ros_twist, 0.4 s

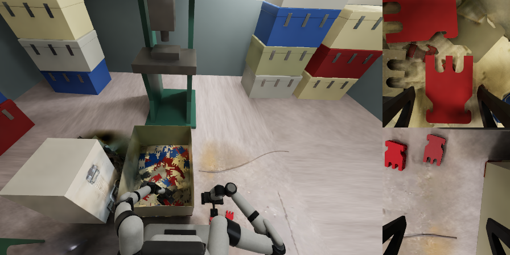R 300 -193 291, 2 -2 -100, -2 100 -2, 89. L 372 121 68, -21 -27 -94, -77 63 -1, 69. Camera -45 -35 1349, 69 -1 -72, 2 -100 3

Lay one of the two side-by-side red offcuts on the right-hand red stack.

right_twist: {linear: {x: 0.000, y: 0.000, z: 0.000}, angular: {x: 0.00, y: 0.00, z: 0.00}}
right_gripper: {position: 0.090}
left_twist: {linear: {x: 0.001, y: 0.001, z: 0.000}, angular: {x: 0.00, y: 0.00, z: 0.00}}
left_gripper: {position: 0.069}
